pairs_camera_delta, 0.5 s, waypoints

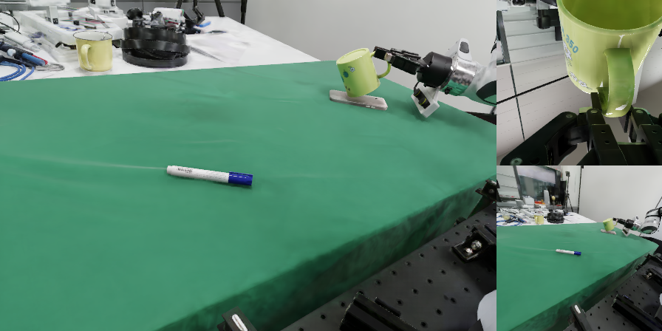R 324 -279 853, -95 -30 4, -20 51 -84, 18. Camera 315, 12 -84 -53

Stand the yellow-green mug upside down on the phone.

position x=+29 y=+42 z=+15 rotation rx=-3.1 ry=+7.6 rz=-14.2 grip=-18
